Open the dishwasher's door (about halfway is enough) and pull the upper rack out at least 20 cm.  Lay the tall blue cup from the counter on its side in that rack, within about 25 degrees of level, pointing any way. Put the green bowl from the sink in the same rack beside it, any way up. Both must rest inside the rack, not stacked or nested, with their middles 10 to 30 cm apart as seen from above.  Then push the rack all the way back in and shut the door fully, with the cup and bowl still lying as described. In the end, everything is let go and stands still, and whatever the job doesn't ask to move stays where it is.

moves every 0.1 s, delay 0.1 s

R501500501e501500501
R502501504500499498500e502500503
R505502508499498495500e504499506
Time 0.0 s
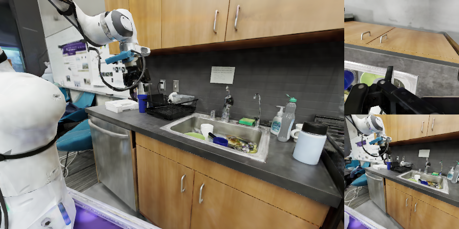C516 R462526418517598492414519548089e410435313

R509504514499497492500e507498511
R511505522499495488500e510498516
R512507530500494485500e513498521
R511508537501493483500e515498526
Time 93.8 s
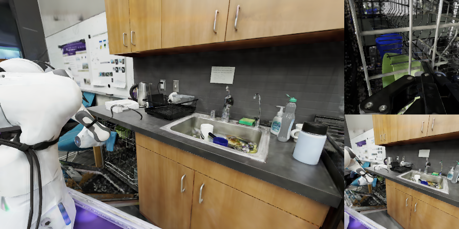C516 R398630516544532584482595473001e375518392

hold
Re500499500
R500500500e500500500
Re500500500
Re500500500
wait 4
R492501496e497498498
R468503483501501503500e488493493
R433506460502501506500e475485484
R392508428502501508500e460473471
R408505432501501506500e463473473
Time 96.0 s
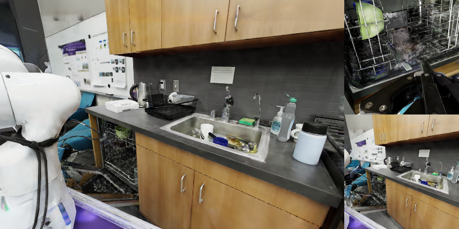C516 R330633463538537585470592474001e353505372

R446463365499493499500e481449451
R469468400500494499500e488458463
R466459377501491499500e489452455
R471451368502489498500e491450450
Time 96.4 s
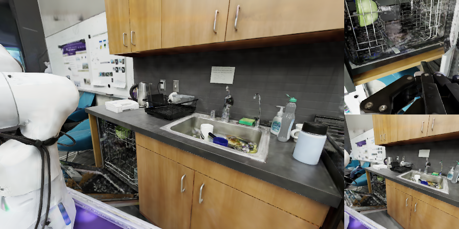C516 R314628435534538586472591471001e348498362

R483458396502491499500e495458460
R489457404503491499500e497459460
R500464433503492500500e501466470
R507473458503495500500e503473481
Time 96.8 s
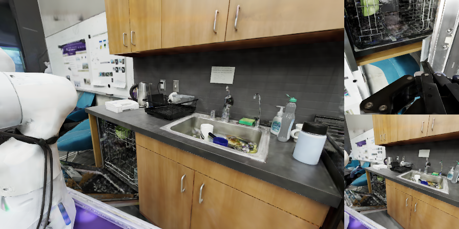C516 R304619402527537589478592468001e345490352

R510480476503497501500
R511485487502498501500
R510488490502498502500
R510488490502498502500
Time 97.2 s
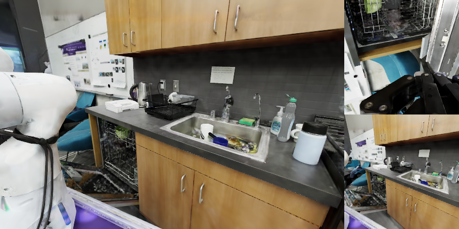C516 R304616399526536589479593468001e345487349

R509488489502498502500
R508489490
R506492491
R504496493
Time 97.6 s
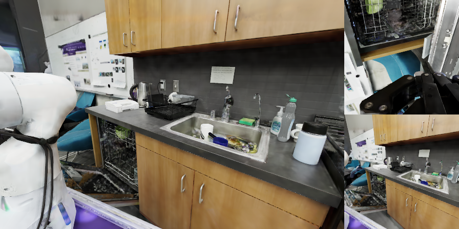C516 R306614397525536590478593469001e346485349

R503499496
R501501499
R499503501
R498503502
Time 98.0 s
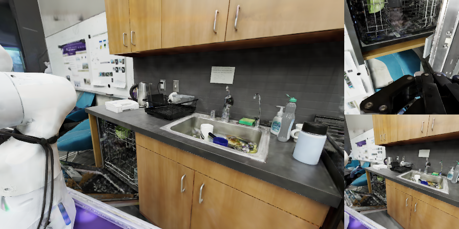C516 R307613396524535591478593470001e346483347

R498503502
R498503502
R498503502
R498503502
R498502502
R498502502
R498503502
R499503501
R499503501
R500503500
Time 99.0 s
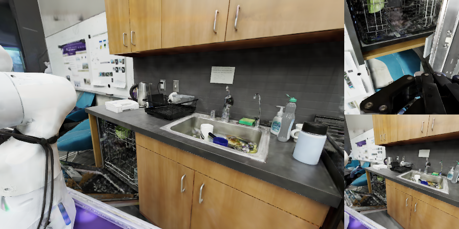C516 R307613396524535591478593470001e346484348

R500502500
hold
hold
hold
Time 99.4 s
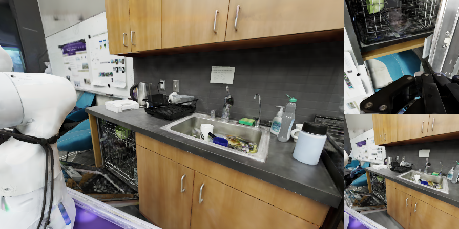C516 R307614396524535590478593470001e345485348

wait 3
R500514500500500500540
R501529500500500500540
R501540501500500500540
R501550501500500500535
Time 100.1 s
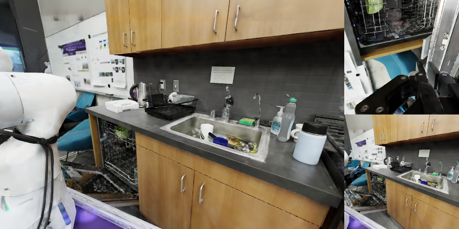C516 R307618396525535590479593469023e344488348

R499554501500500501526
R498553500501500502517
R496553499501500503507
R496553498501499503500
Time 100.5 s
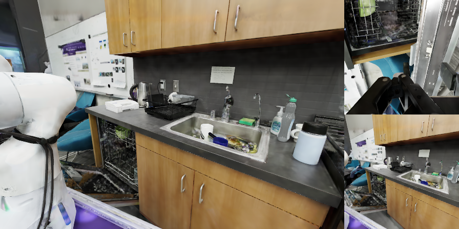C516 R309630397526535590480593469049e342498349

R495552498501499503500
R495553498501499503500
R495554498500499503500
R495553499500499503500
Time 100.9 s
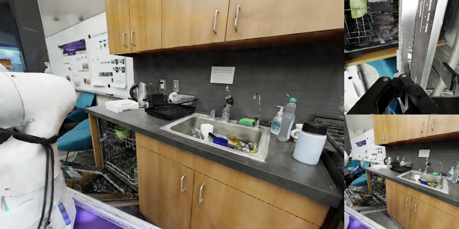C516 R310644396526535590481593470048e340511349

R495554500500499503500
R495554502501499503500
R495553502501499503500
R498547513501499503500
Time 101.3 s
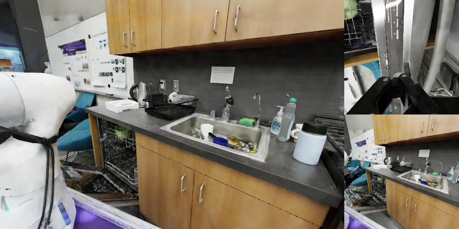C516 R310660397526535590480593470048e340526347

R501541523500499503500
R502535530500499503500
R500524523
R500519521
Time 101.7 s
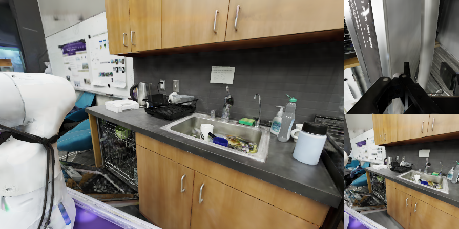C516 R312669404525533591479594471048e342536348

R500516518
R500514517
R501514516e503509500
R500512511e502506498
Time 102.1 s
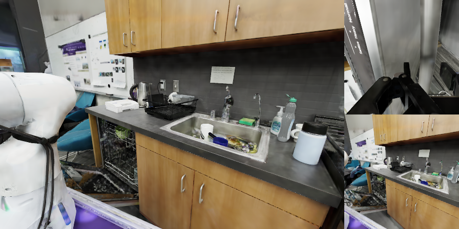C516 R313671409525533591478593472048e343539349

R500510508
R500509505
R500508504
R501509505
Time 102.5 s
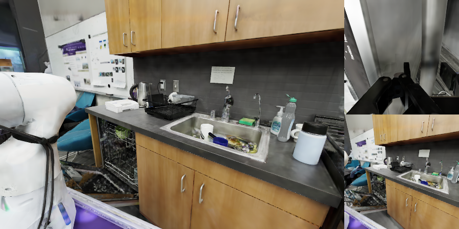C516 R313673413524534591478593472048e344540350

R501508504
R501508504498500500493
R501508503497500500493
R500508502497500500495
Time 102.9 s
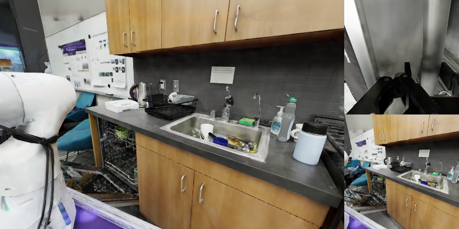C516 R314674415524534591477593472041e344541350

R501506501
R501506500
R501506500
R501506499
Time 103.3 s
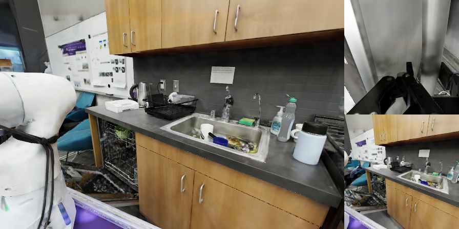C516 R314674415524534591477593471041e344542350

R501505500
R501503499
hold
hold
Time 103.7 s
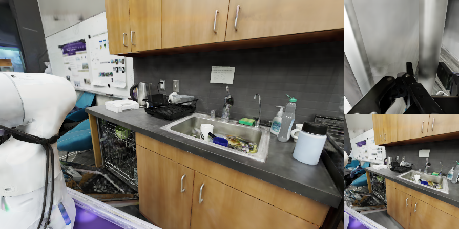C516 R314676416524535591478593470041e345542350

R501498500
R502496501
R504490504499501500500
R506486506498501501500
R509476510497500502500
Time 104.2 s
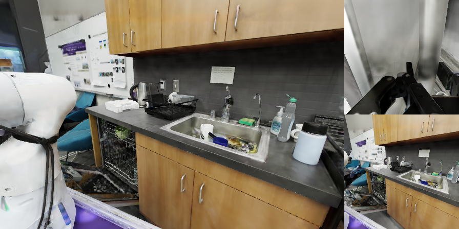C516 R314676416524536590478593469041e345541351

R513466514495500503500
R517458516495500504500
R520449521496500504500
R523445526497499505500
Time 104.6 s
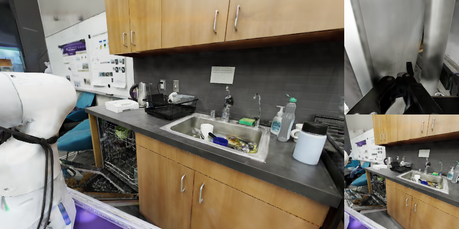C516 R316671419524541588476590464041e344532355

R524444526497499505500
R526445526496499505500
R527447524496499506500
R527449523496499506500
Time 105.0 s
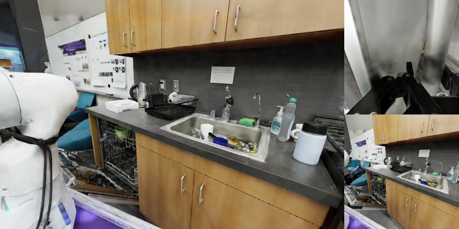C516 R320661427523546586473587460041e345519361

R527450522496499506500
R527452522496499506500
R527453522496499506500
R528454522496499506500
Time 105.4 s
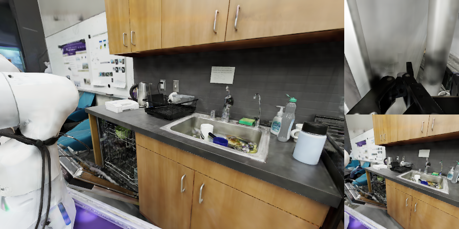C516 R325652433521551583470585456041e348507365

R528455522496499506500
R528456523497500506500
R528456523497500506500
R528458523497500506500
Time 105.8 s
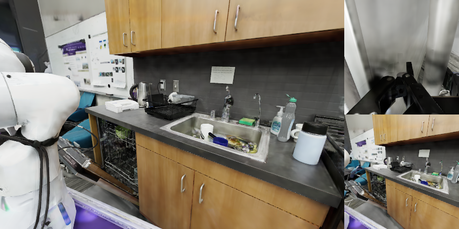C516 R330644441519556580467581451041e353497370

R528459523496500506500
R528461522496500506500
R527462522496500506500
R527464522497499506500
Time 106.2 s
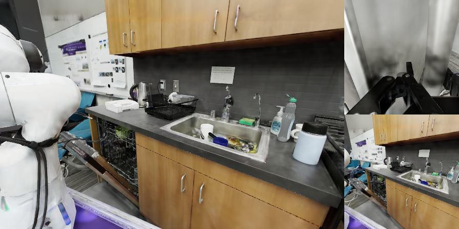C516 R338634451517561577463576447041e360487374

R526466521496499505500
R526468521496499505500
R525469520496499506500
R523470520496499505500
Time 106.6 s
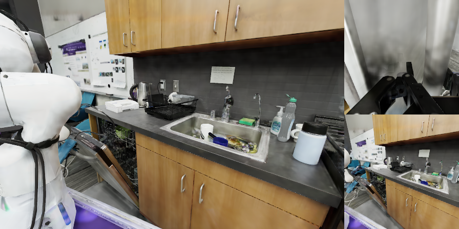C516 R345627460514565574460572444041e367481377

R523471520496499505500
R522473521496499505500
R521474523495499505500
R519478522495498505500
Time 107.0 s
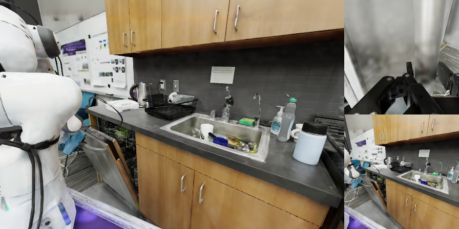C516 R353620469512569571456568442041e374477380

R518481522495498505500
R518483522495497504500
R517485522494497504500
R517486522494497504500
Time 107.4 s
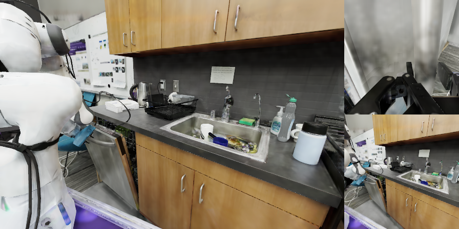C516 R361615479510572568453564439041e381475384

R517488522494497504500
R516490522494497504500
R514493520494497504500
R507499512495497503500
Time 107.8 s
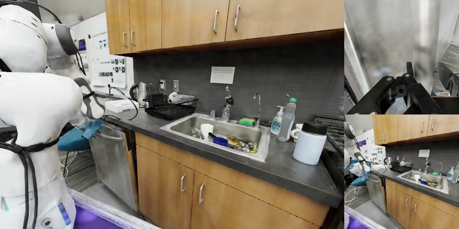C516 R368610487507575566451560437041e386476387

R503504508495497503500
R499507503494497503500
R494510497494497503500
R494510497495497502500
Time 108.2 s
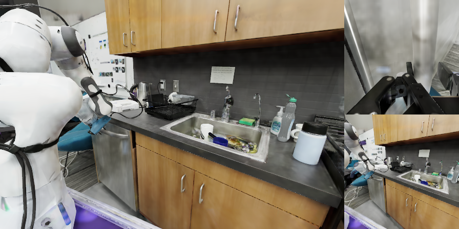C516 R373607494505577563450556434041e390477389

R497509501496498502500
R499509502497499501500
R501508504497499501500
R503506506
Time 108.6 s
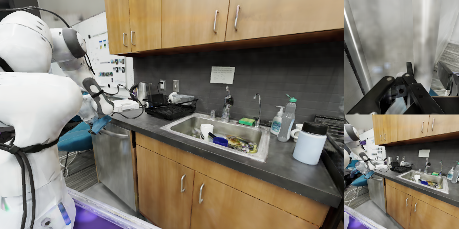C516 R373608494503579561450554432041e391479391

R503504506
R504502507
R504501507
R503501505
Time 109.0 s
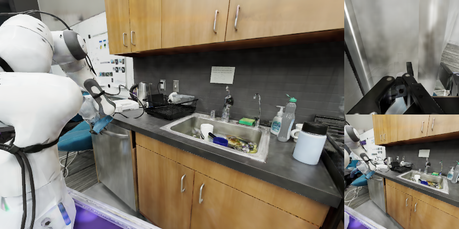C516 R374609496502580560450553431041e391481391

R503502503
R502502503
R502501503
R502501503
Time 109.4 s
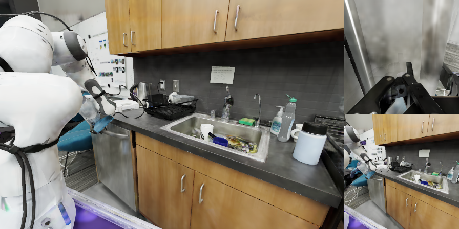C516 R374609496502580560450552431041e391481392

R502501503
R503501502
R503501502
R502500502
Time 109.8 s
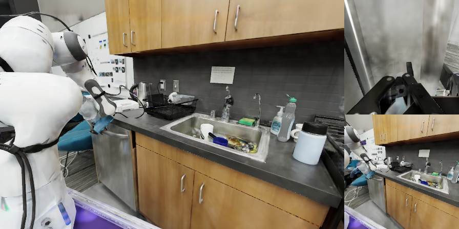C516 R374609496502580560450552431041e391481392

R502500502
R502499502
R502499502
R502499502
R502499501
R502499501
R502499501
R500494494501501500512
R497489487501501500512
R495472471500500500509
R491455453
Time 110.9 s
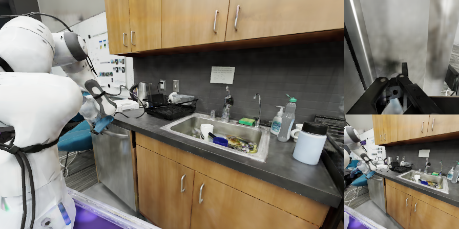C516 R375609497503580561450553432053e391480391

R491438440499500500536
R492447446499499500536
R493444440499499500533
R496463450499500500523
